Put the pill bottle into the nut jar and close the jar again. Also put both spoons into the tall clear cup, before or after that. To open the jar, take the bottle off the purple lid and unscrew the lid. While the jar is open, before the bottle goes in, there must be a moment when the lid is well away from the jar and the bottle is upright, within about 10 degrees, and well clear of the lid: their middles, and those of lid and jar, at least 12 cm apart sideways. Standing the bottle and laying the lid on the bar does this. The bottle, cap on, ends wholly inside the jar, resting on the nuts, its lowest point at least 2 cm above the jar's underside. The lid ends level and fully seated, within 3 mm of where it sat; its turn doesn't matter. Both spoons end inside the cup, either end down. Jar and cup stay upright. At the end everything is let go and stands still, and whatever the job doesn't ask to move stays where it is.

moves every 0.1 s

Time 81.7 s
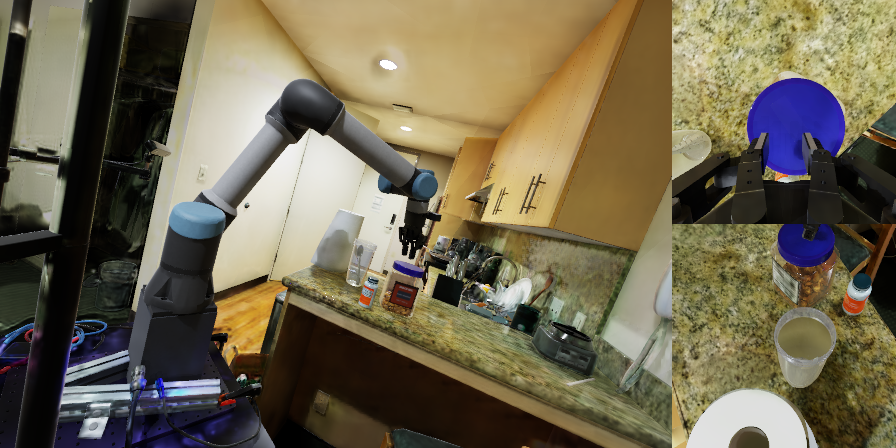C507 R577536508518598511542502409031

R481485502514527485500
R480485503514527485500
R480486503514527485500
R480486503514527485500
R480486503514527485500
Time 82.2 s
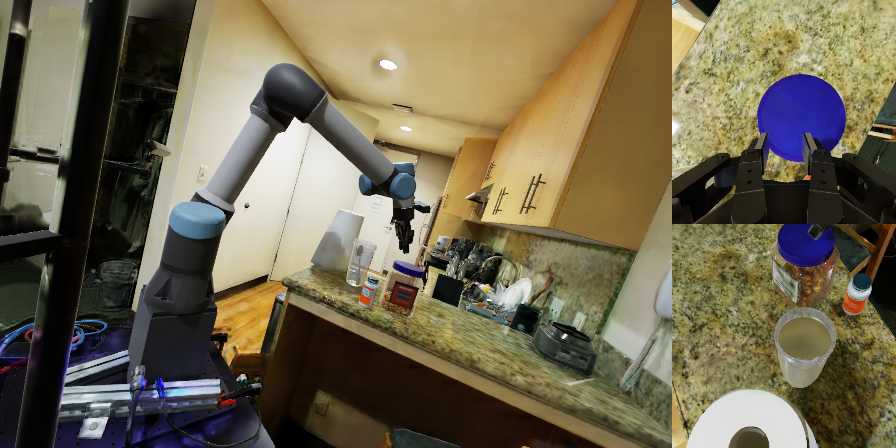C507 R572532509537591517516511402031

R479486503514527485500
R479486503514527485500
R479486503514527485500
R479486502514527485500
R480486502514527485500
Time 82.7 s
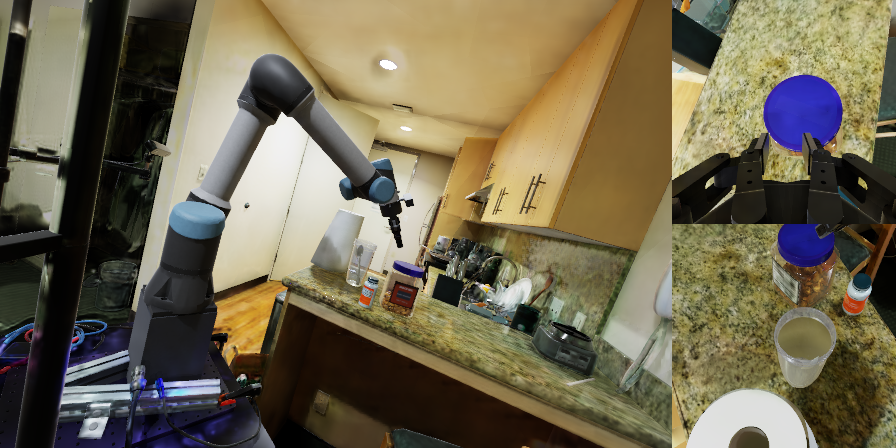C507 R567528509556581516491525403031

R480485502514527485500
R480485502514527485500
R479485502514527485500
R479486502514527485500
R479486501514527485500
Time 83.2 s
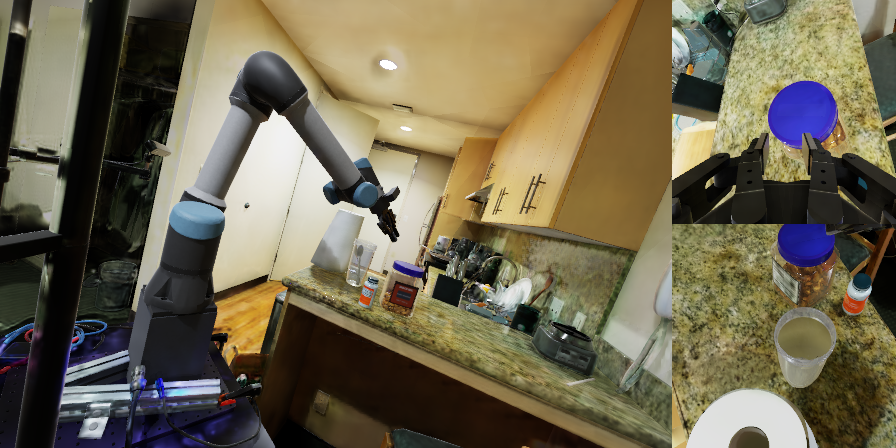C507 R562524510571570508470541414031

R479486501514526485500
R479486501514526485500
R484491501511520489500
R488495501507514493500
R493498501504508496500
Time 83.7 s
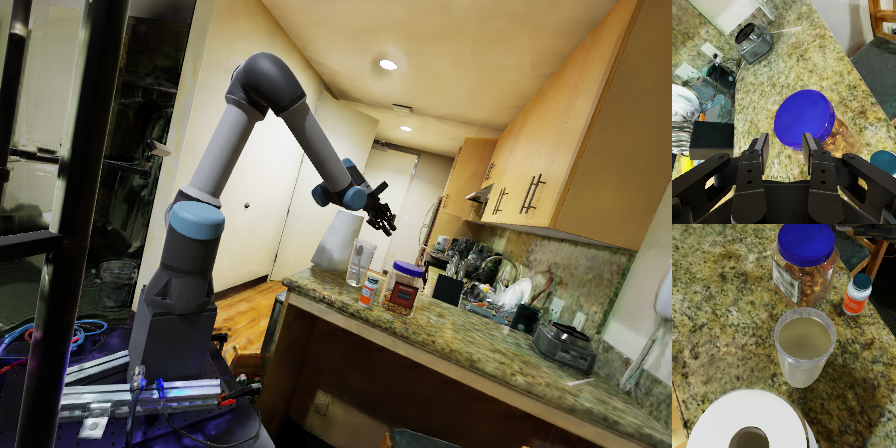C507 R557520510581559498458556428031

R495500501502504498500
R497501501
R498502500
R498502500
R499502500
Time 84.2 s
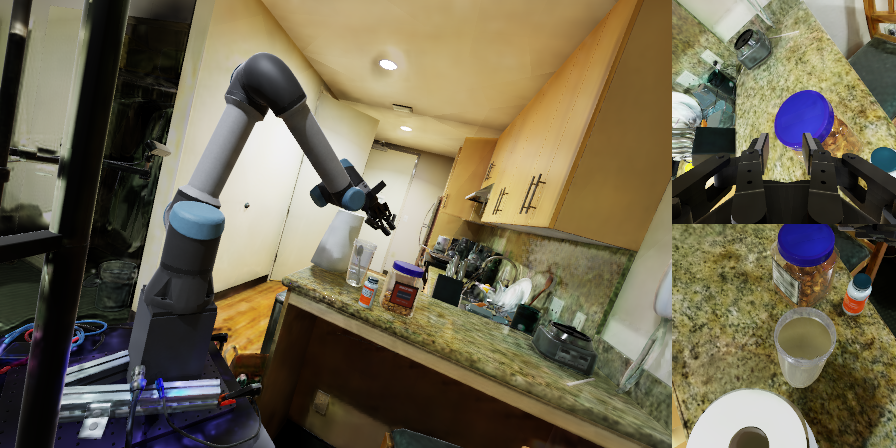C507 R556520510582558497457557430031

hold
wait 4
R502501501501500500500
R505505502504502498500
R509510503508505496500
R514517504513508492500
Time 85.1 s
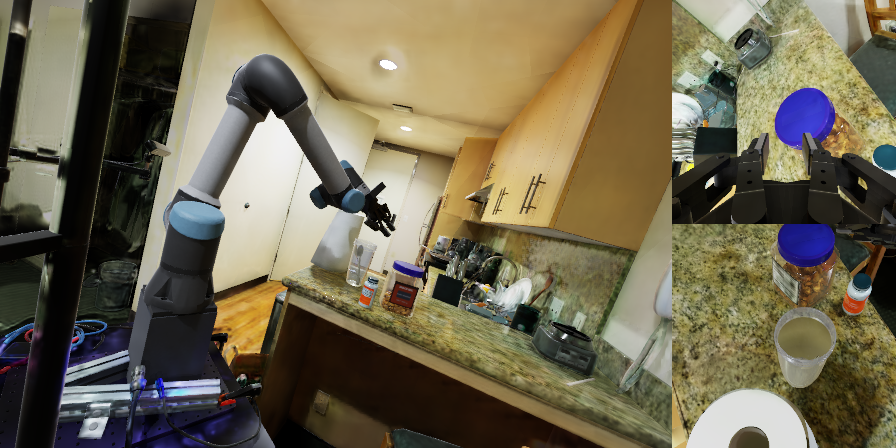C507 R557521511582557497457560432031

R518524504517512489500
R520531503522514487500
R519536502526516485500
R517541500529517484500
R513543498531517483500
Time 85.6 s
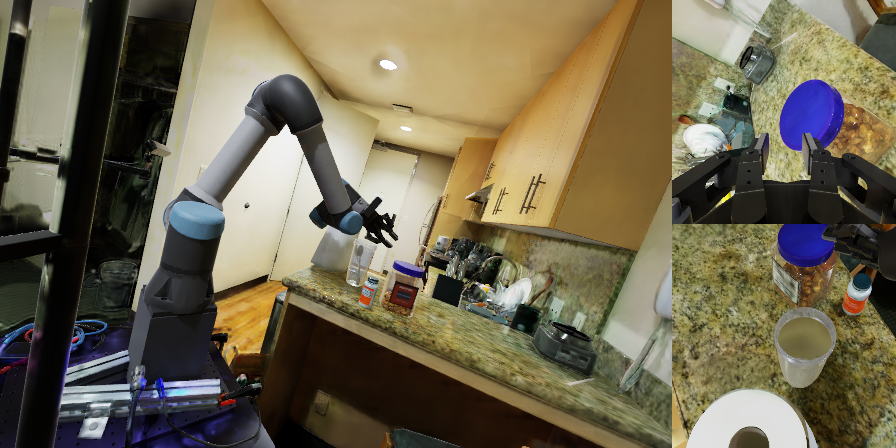C507 R562531512589546497458579455031

R508544495532516483500
R504543492532515483500
R500541490530513484500
R497537489527512486500
R495531490523509488500
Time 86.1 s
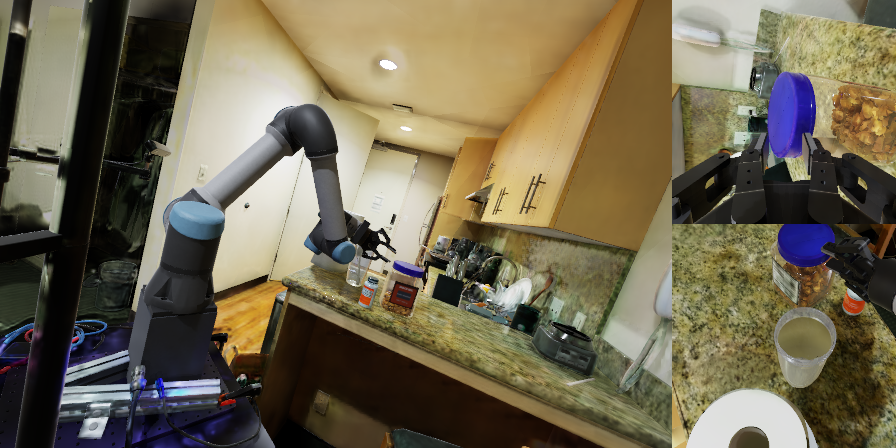C507 R564543510595532495468594488031

R495523491517507491500
R496514494511504494500
R497508496507503496500
R498504498504502498500
R499502499
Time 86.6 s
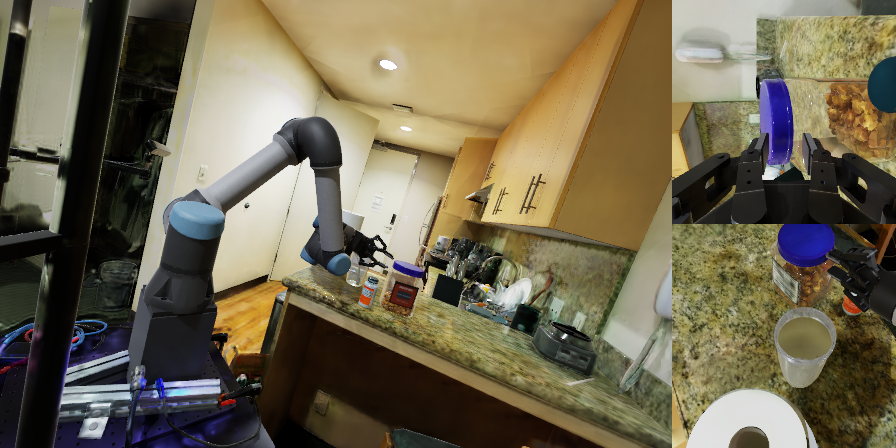C507 R563548508596526494474597501031

hold
hold
hold
hold
hold
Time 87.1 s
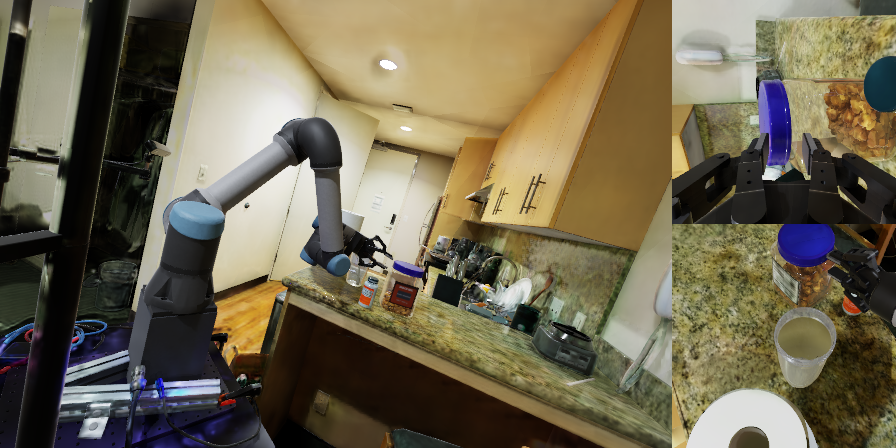C507 R563548508596526494474597502031

R505499500
R510499500
R510499500
R512499500
R513500499
R511500499
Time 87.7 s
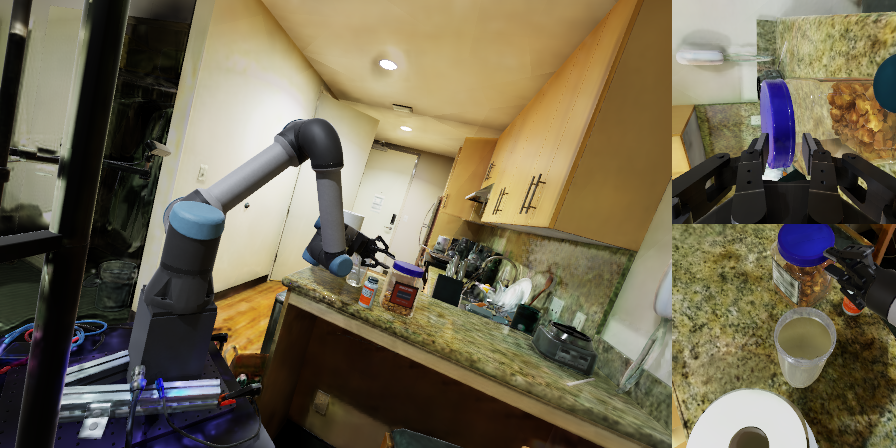C507 R565548508596526494475597502031

R510500499
R508500499
R506500499
R504500499
R503500500
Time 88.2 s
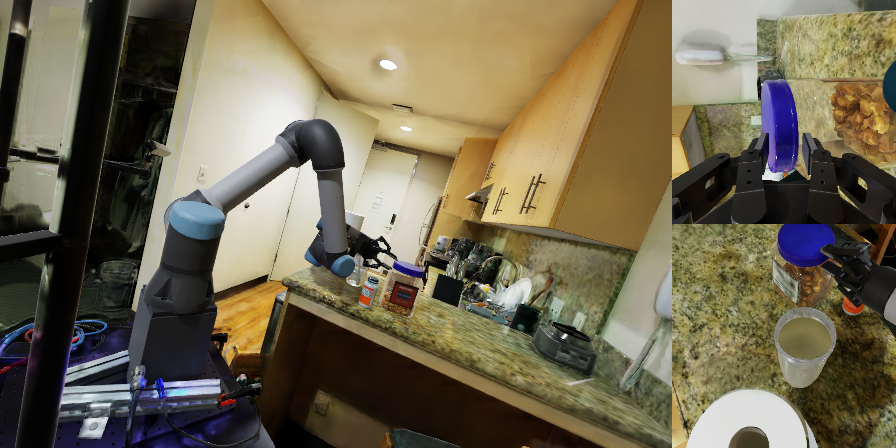C507 R567548508596526494475597502031

R502501500
hold
R501500500499500500469
R500500500499500500469
R500500500500500500469
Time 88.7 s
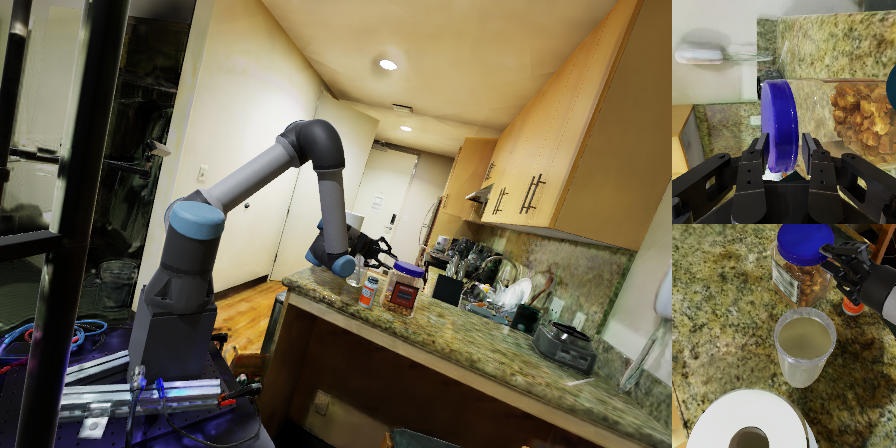C507 R568548508596526494474597502026

hold
R499500500500500500479
R499500500500500500479
R499498500500500500479
R499496500
R499493500
R499489500
R499485500
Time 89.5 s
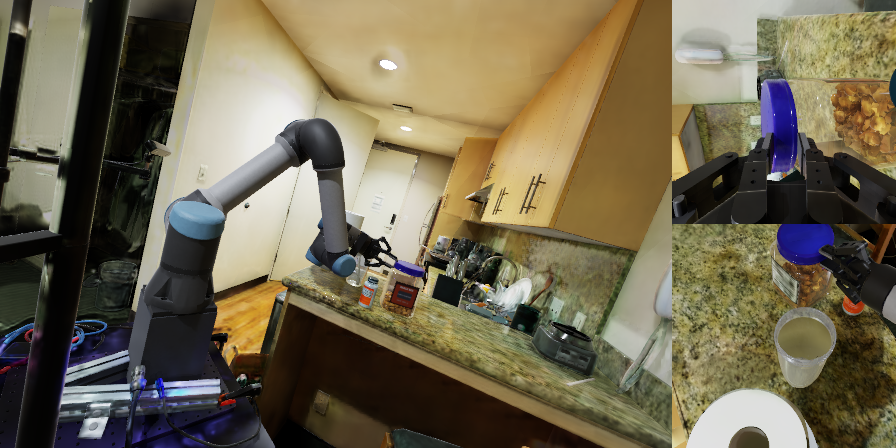C507 R568547508596526494474597501021

R499482499
R499477499
R499473499
R499478499
R499484499
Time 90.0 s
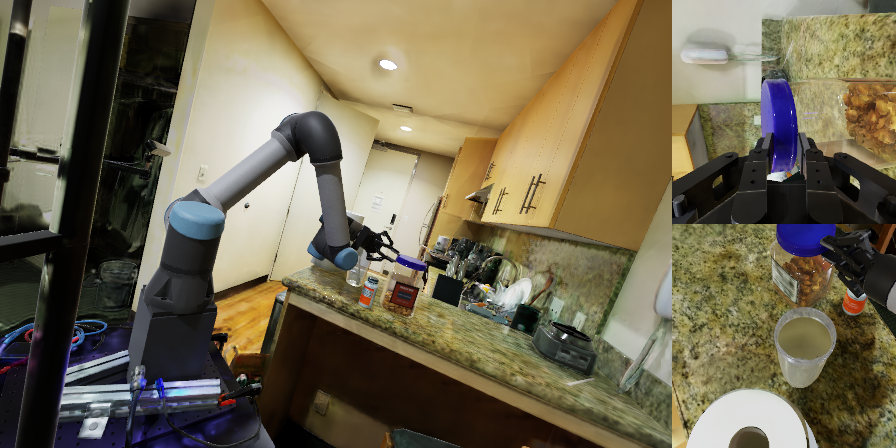C507 R568541508596526494474597501021

R499490499
R499494500
R499496500
R499497500
hold
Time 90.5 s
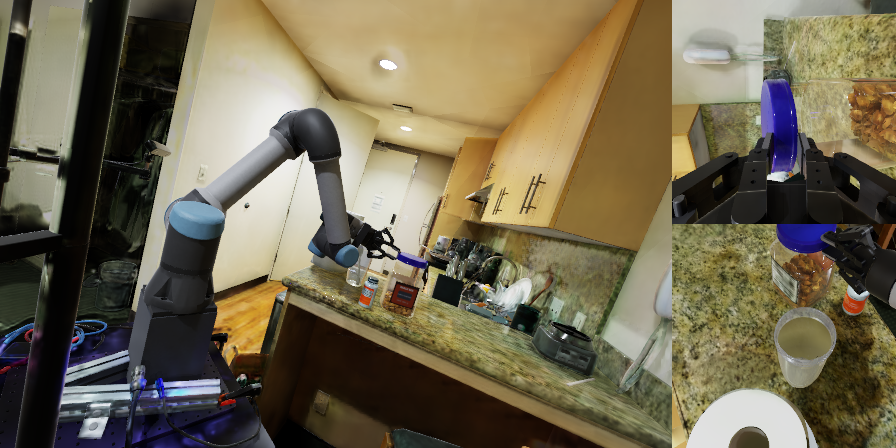C507 R568539508596526494474597501021

hold
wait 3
R500495499
R501488499
R508475491499497502490
R515463483498494503490
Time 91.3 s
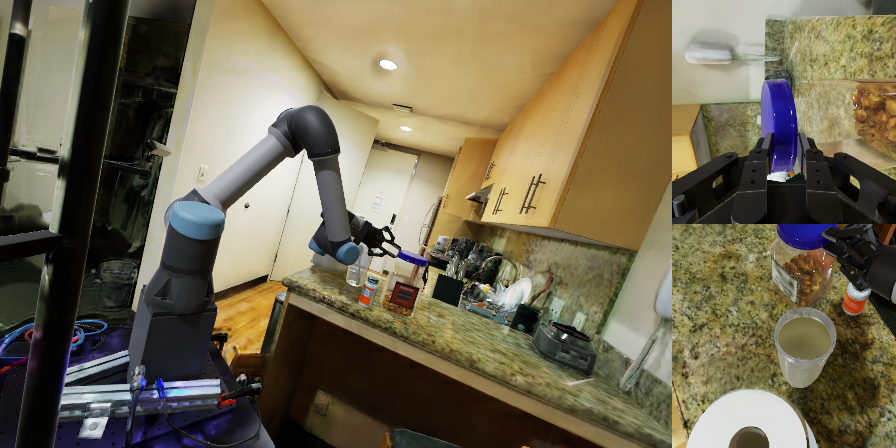C507 R568536507596526494474597501021

R527455470496489506490
R537451459495485508490
R544449450494482509490
R548449445494481510490
R537461456495485508490
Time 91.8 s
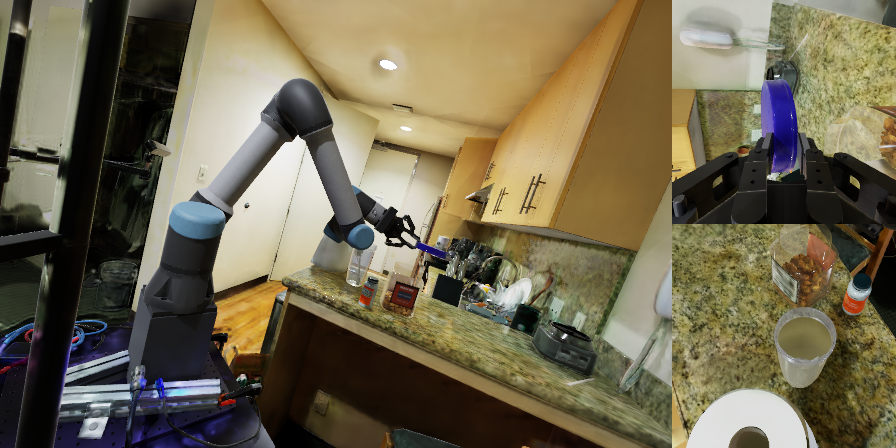C507 R579522495594534507467594492021

R537461455495485508490
R539459454495484508490
R532467463496487506490
R523475473497491504490
R514484484498495502490
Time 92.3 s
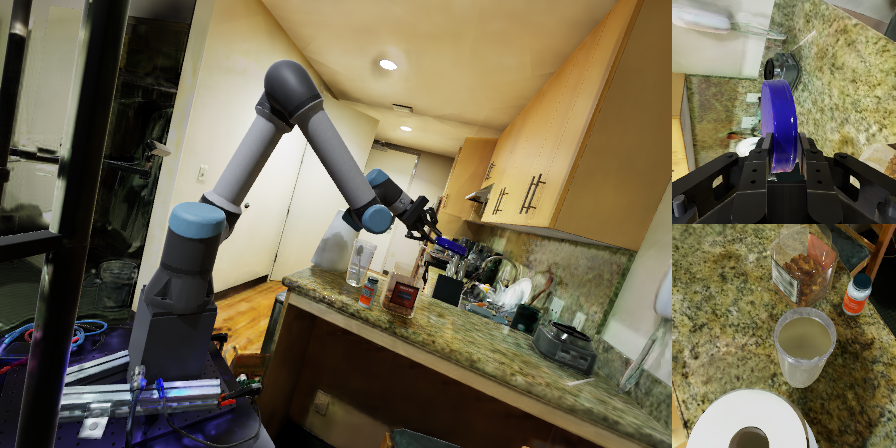C507 R589512484589542518461590482021

R507491492
R504494496
R503496498
R502497499
R501498500
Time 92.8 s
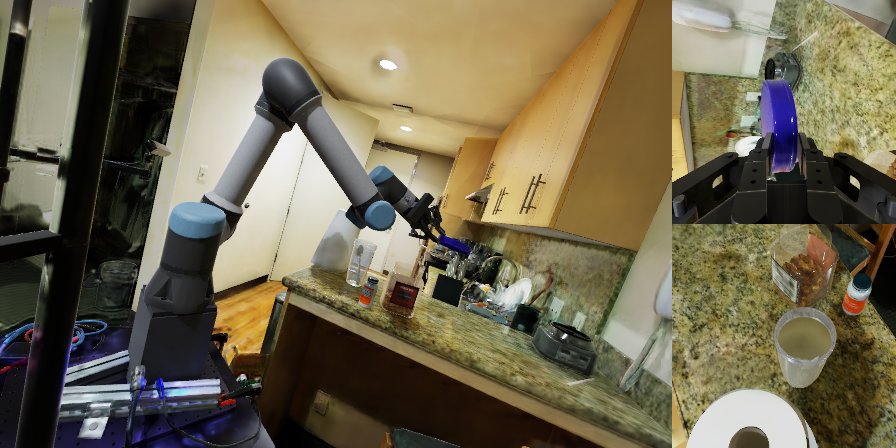C507 R590511482589542519461590481021

hold
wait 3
R501504500500499500490
R506513499500497501490
R512528498500493502490
R519546495500489503490
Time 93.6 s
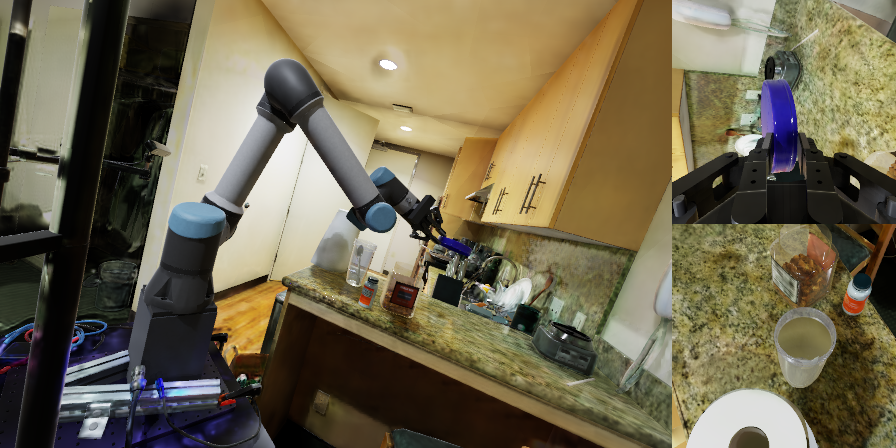C507 R592513482588543521461590480021

R524564492500485504490
R527580488501482504490
R526592483502479504490
R522601478503476503490
R515605474505475501490
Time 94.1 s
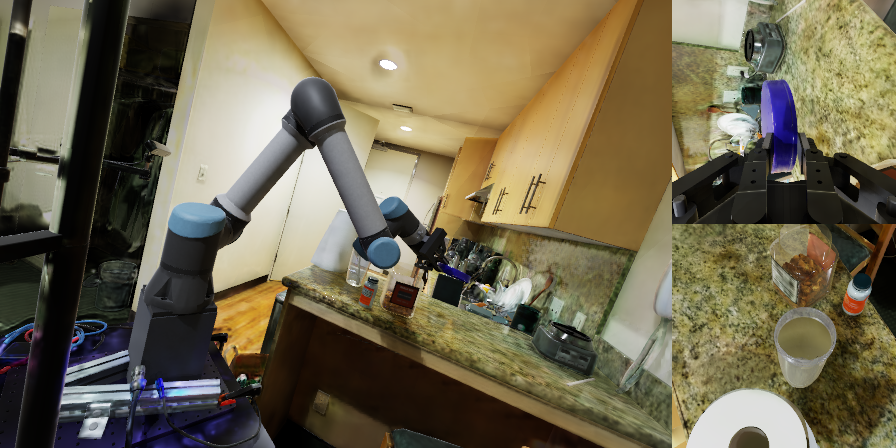C507 R599536478580546538462589474021

R506606470507474500490
R496603467509474498490
R487597465510475496490
R478588464511476494490
R472578466512478493490
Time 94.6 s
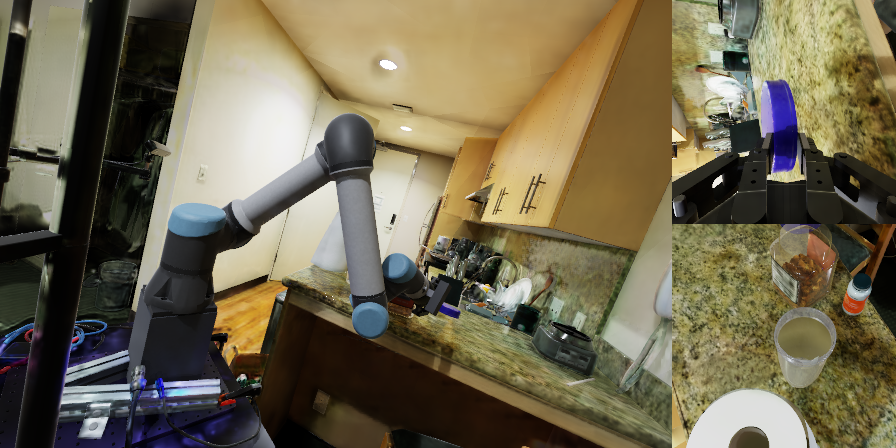C507 R599566469568539562472592472021

R468566468512481492490
R467554472511484492490
R470542477509488493490
R476530483507491494490
R484520489505495496490
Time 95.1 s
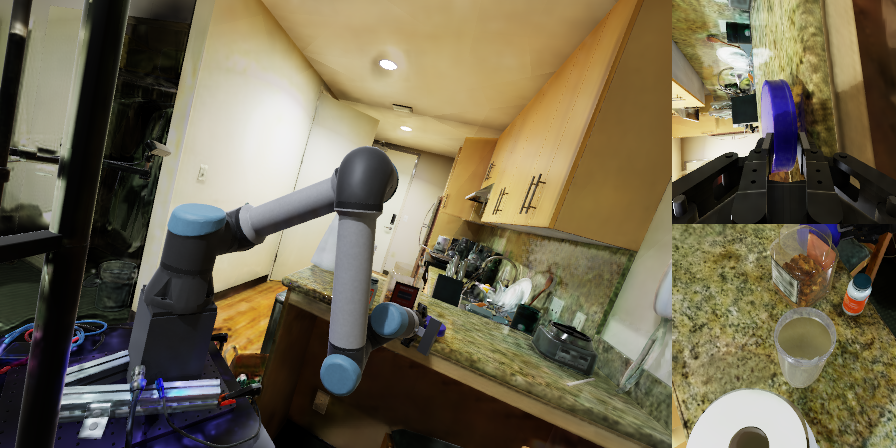C507 R591581461560527575483596478021

R489512494503497498490
R494508497
R496505499
R498504499
R498503500
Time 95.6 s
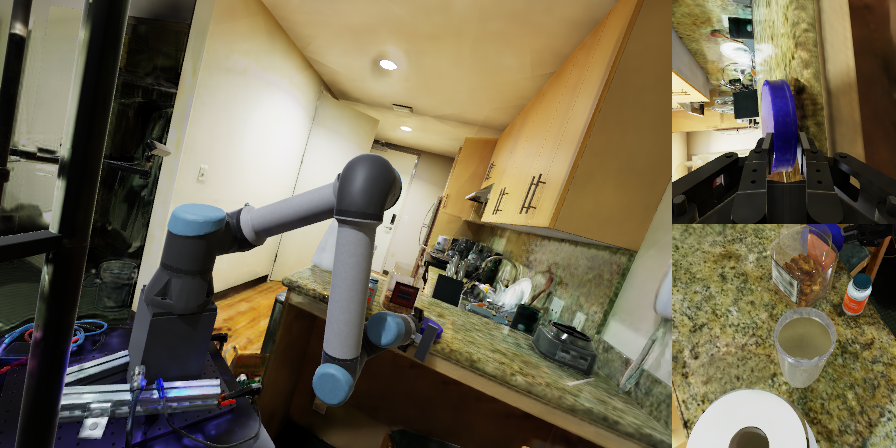C507 R589583460559525577485597480021

R498502500
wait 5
R500503500
R501506500
R501507500
R501508500
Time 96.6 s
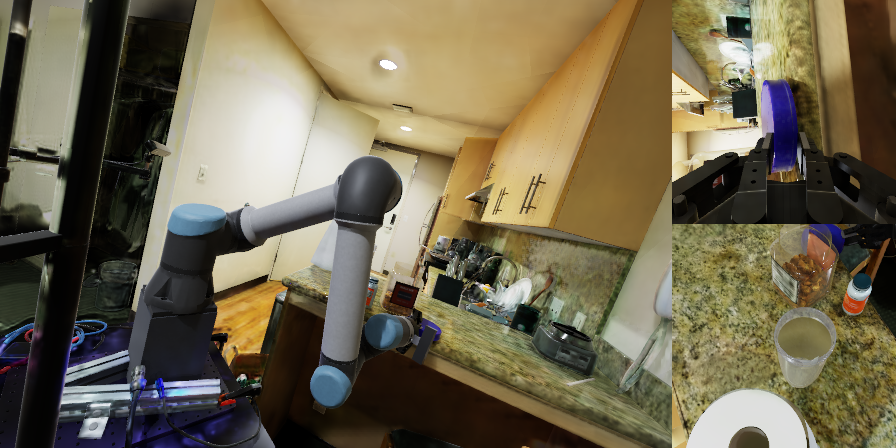C507 R588584460558525577485597480021

R501506500
R501504500
R502502500
R502501499
hold
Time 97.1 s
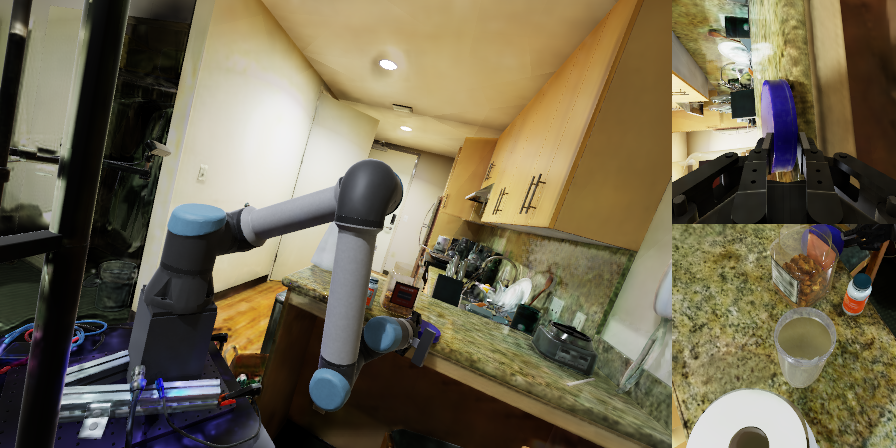C507 R588586460558525577485597480021

hold
R501499500500500500514
R500499500500500500509
R500499500500500500509
R500500500500500500509
